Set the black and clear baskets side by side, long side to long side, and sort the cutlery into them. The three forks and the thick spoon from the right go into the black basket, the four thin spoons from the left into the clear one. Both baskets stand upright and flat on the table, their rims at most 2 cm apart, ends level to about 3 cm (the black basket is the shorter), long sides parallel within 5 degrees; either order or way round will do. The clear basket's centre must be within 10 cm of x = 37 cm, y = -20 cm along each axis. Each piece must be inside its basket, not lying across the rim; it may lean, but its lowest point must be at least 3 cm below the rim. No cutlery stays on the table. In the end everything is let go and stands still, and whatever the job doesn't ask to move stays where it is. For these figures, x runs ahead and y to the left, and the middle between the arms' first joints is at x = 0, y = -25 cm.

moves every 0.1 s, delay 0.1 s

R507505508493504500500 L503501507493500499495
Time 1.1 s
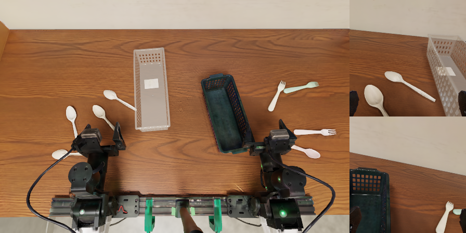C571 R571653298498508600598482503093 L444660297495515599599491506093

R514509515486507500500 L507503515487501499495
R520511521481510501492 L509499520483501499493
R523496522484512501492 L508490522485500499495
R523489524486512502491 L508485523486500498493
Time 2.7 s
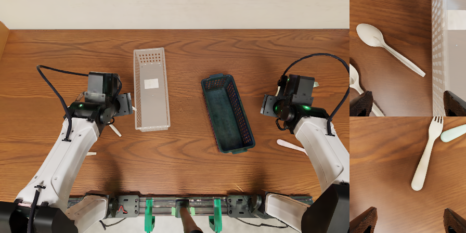C571 R594675323521589541596489476061 L454669322500589545599495510066

R524499533488514509495 L517494529486502495500
R523500533488514510493 L518495529485502495495
R522502534489513511495 L518495529485502496495
R514499527496510507500 L515495522492502496500
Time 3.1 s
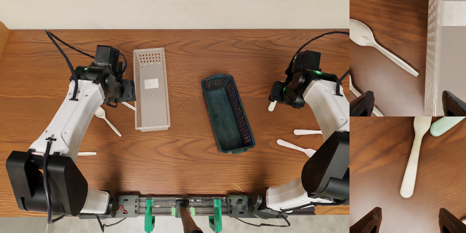C571 R602678330516597518593491465052 L457670329502597523599495510062

R513500526497509507500 L515495521494502496500
R511498522495508508500 L513495517492502496500
R514501525495509508500 L514496520492502496500
R511501519498507505500 L512499515495502497500
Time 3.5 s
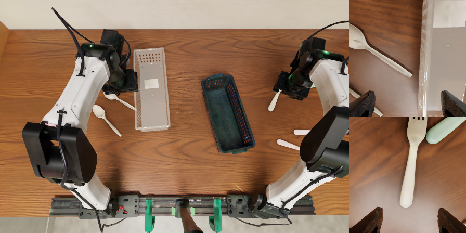C571 R605679335509599507591495458052 L459670334504599511599495510062

R508501517499506504492 L511498513497501497500
R507498516499505504492 L511496511497501497500
R509499517499505505495 L511497512497501497500
R509502515498505505500 L511499512496501497500
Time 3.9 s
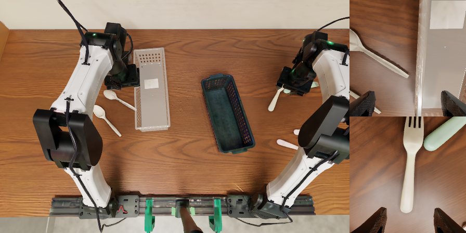C571 R607680338505600502589496455044 L460670336505600506599494510062

R508502514498505504500 L510499511496502497500
R508502514499505504500 L510499511496502497500
R507501513499505504500 L510499510497501497500
R506500511501504502500 L509499508
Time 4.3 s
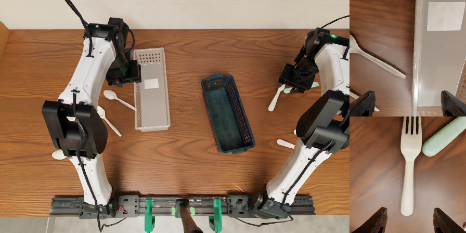C571 R609681340501600496588498452044 L461671339506600500599494510062

R505500509502503501500 L508499506
R503499507502502501500 L507498504
R503499507502502501500 L507498504
R503499507502502500500 L507498503
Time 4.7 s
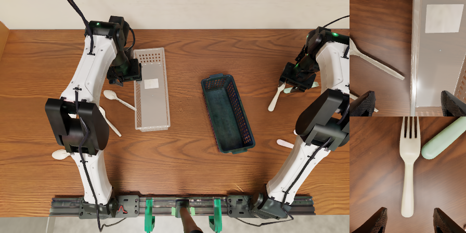C571 R609681341500600497587498451044 L462671339506600499599494510062

R503500506 L507498503
R503500504 L506499502
R502500503 L504500501
R501499502
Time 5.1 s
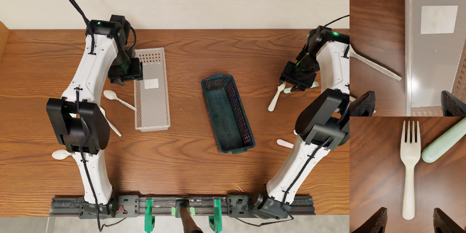C571 R610681342500600498586499450044 L463670340508600500599492509062

hold
hold
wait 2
R498514496 L501511501
R497529493 L503523501
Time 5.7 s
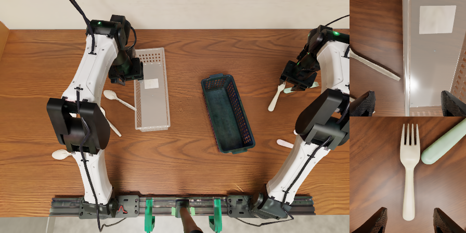C571 R610682343500600499586499449044 L464670340508600500599492509062

R494541485 L502535498499500501492
R492538481 L501542492496500501492
R494529486 L499534491496500501486
R495521491 L498526492497499501490
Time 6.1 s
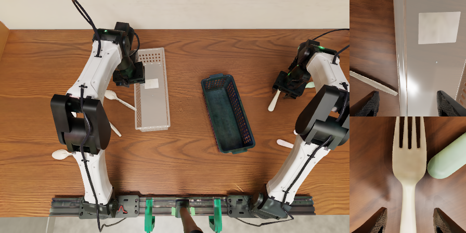C571 R609698340499600496586499449044 L465680341508600501599491508049

R497514495 L498518493497499501479
R496518493 L498514493497499501484
R496517491 L498513493498500501464
R496516491497499501500 L498514493498500501471
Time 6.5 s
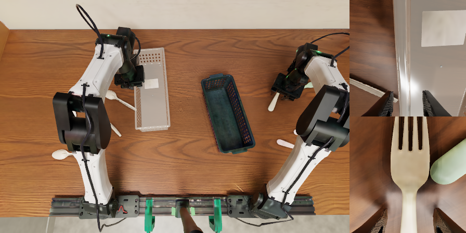C571 R609698341500600500586500449044 L465683341508600502599491509009

R496516491497499501487 L498510493497500501492
R496515491497499501487 L498508492497500501500
R497515490496499500476 L498493493497500501500
R496514488495499500481 L498478493
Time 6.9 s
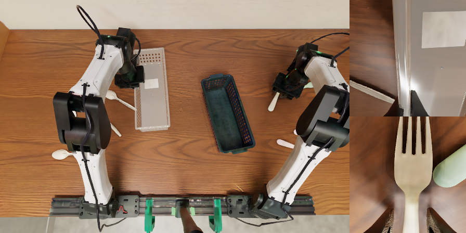C571 R609698341500600502586501449022 L465683341508600501599492509005

R496514488495499501490 L498467496
R496514488495499501486 L508466496503499500496
R495513488496499501486 L517470489504498500496
R495498488495499501487 L521477481503497500496
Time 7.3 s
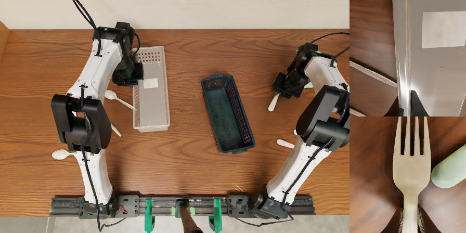C571 R609698341500600502586500449014 L467677338508600497599493509005

R495483488495499501487 L520478479504497500496
R496468491497499501487 L516481478504496500496
R499470500 L508485485503496500496
R494462504505494498490 L511487483503496500496
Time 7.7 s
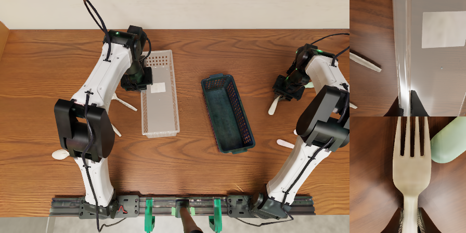C571 R608696337498600494586499449014 L474674332508600496599493510005

R486455500505489498490 L514488479503495500496
R487454501506489498490 L513487480504496500496
R483447502509486498490 L516485480504496500496
R478445498508484499490 L516486478504495500496
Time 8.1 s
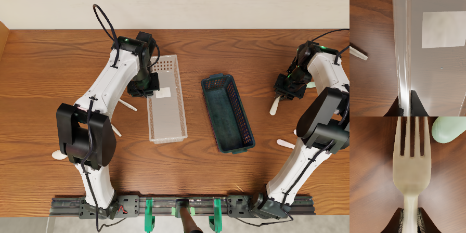C571 R605689335498600492589499454014 L480674327507600496599493512005

R481453497507486499490 L512488481504496500496
R477455495507485499490 L514488479504496500496
R474456491505484500490 L516488478504495500496
R477463490504486500490 L512489481504495500496
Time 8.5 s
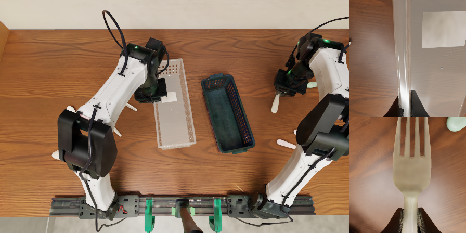C571 R599679333498600494594500466014 L486674320507600496599493514005

R476467491505486500490 L514491480504495500496
R475472489505485500490 L515494478504494501496
R472476485503485501490 L516498476503495501496
R473478486503486501490 L515500478504495501496
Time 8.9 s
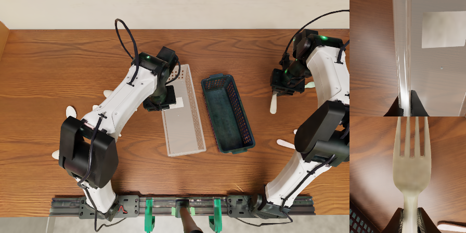C571 R592673331498600495597501478014 L494675313507600496599494515005

R477480487504488501490 L509501483504495500496
R485483490504491500490 L503497489503495500496
R487484492504492500490 L501496491503496500496
R487485492504493500490 L501495492504496500496
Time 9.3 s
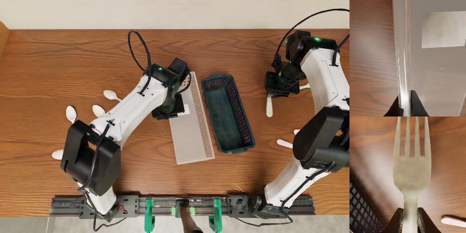C571 R587672328497600495599502485014 L498678309507600496598494518005

R486486492503493500490 L502497491504497500496
R487485493504493500490 L501496491504498500496
R488485494504494500490 L500495493504498500496
R489486493504494500490 L499494494504498500496
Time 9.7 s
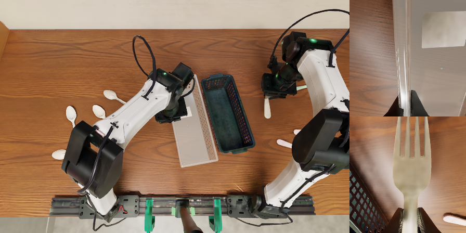C571 R584672327497600494599502489014 L500680307507600496598494519005

R489486494505494501490 L500494494505498500496
R490486495505494501490 L499494495505498500496
R492485497505495500490 L497492496504498500496
R493486498505496500490 L494491499504498500496
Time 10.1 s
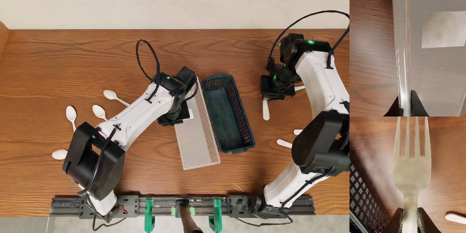C571 R583672326497600493600502491014 L502681305507600496598494519005

R494486498505496500490 L494491500504498500496
R495486498505496500490 L494491500504499500496
R495486498505496500490 L494491500504499500496
R496488499504497500490 L495492500504499500496
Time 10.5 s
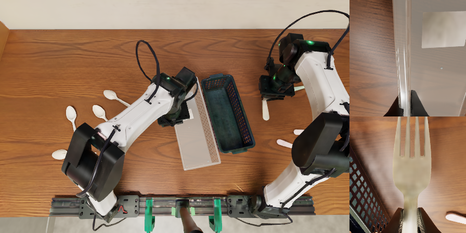C571 R582670325497600495600502493014 L502680305507600498598494520005

R498493499502498500490 L496495501
R499499499 L497499501
L498501500
hold
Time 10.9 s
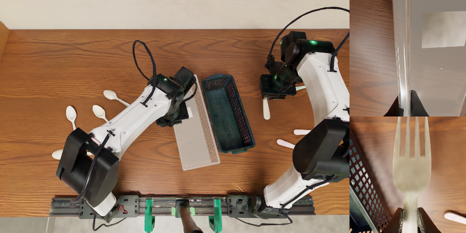C571 R581668325497600498600503495014 L501678305507600500598493520005

hold
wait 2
R488500494500495501490 L501506500
R475501488500490501490 L501512500
R466499484501487501490 L499516499
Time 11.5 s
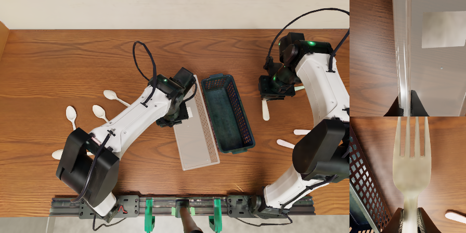C571 R578669323497600496600503499014 L501680305508600501598492520005

R464496484502485502490 L499517499
R466496484501486502490 L499514499
R467498484501487502490 L499511498
R467502484501492501490 L499508498498500501540
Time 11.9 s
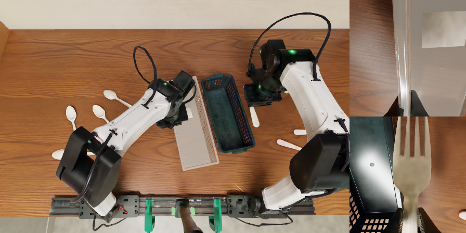C571 R565669317496600496599505516014 L501683305508600502598492520005

R467505484501496500490 L499506498498500501540
R471514486 L499505499498500501526
R476522488500503500490 L499503499
R486530491499505500490 L499488499
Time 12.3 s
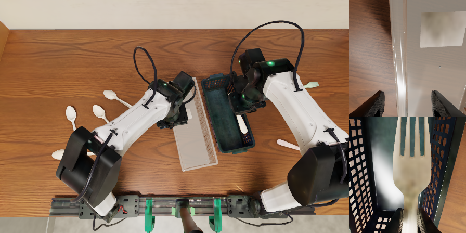C571 R554673312496600497597505524014 L501683305508600502598492520045

R492535494499505500490 L500474498
R498537496499505500490 L503460503
R500539497498504499490 L506452508503500498500
R501539497497503499490 L499459511503498498500
